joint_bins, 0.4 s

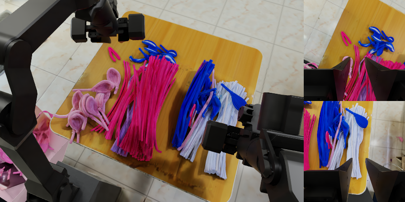R joints 12 71 55 -48 3 4, 286 -157 139, 43 4 -90, 12 -99 1, 26. L joints 4 108 99 -63 -2 -19, 426 246 159, 31 6 -95, 39 -92 6, 29. Camera 89 -14 626, 39 17 -91, 39 -92 0

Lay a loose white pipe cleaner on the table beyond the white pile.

140 139 81 176 131 139 55 133 202 184 98 132 106 37
